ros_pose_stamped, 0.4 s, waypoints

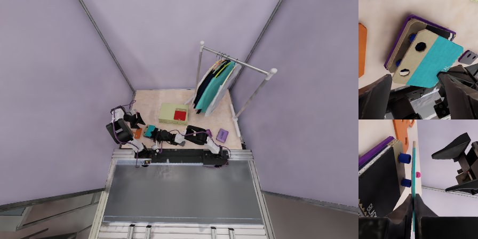R 173 261 74, 14 96 -25, 8 24 97, 4. L 235 358 108, 15 -49 -86, 27 -82 51, 69. Camera -164 -15 962, 47 3 -88, 1 -100 -3
right_pose: {position: {x: 0.1730, y: 0.2609, z: 0.0742}, orientation: {x: 0.075, y: 0.788, z: 0.610, w: 0.034}}
right_gripper: {position: 0.0035}
left_pose: {position: {x: 0.2352, y: 0.3582, z: 0.1076}, orientation: {x: 0.953, y: 0.151, z: 0.036, w: 0.261}}
left_gripper: {position: 0.0692}

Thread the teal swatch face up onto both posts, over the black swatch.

right_pose: {position: {x: 0.1740, y: 0.2621, z: 0.0723}, orientation: {x: 0.076, y: 0.785, z: 0.614, w: 0.033}}
right_gripper: {position: 0.0000}
left_pose: {position: {x: 0.2351, y: 0.3582, z: 0.1076}, orientation: {x: 0.953, y: 0.151, z: 0.036, w: 0.261}}
left_gripper: {position: 0.0702}
